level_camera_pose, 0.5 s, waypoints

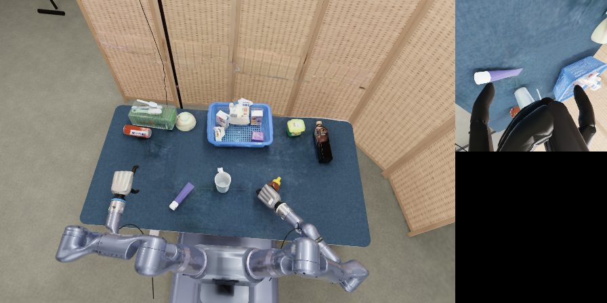R 232 1313 449, 10 98 15, -83 0 56, 89, tips -37 79 129, -49 152 135, -46 76 90, -56 72 72, -63 75 51. L -394 1183 476, 56 73 38, 0 -46 89, 96, tips 30 74 132, 43 155 136, 39 78 82, 46 79 64, 56 80 46. Camera 1359, 2 88 47, 100 -2 0
R558828362510598515417500556089t500500500i500500500m500500500r500500500l500500500 L402796369556573538500454589096t500500500i500500500m500500500r500500500l500500500

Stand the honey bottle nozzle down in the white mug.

R558832363510598515417499556096
